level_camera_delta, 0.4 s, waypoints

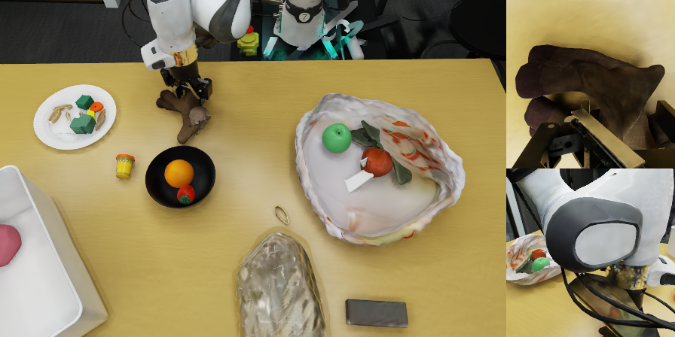R -174 780 635, 0 100 0, 92 0 -40, 64. Camera 818, 0 88 47, 100 0 0

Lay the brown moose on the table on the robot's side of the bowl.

R500476501500499500500
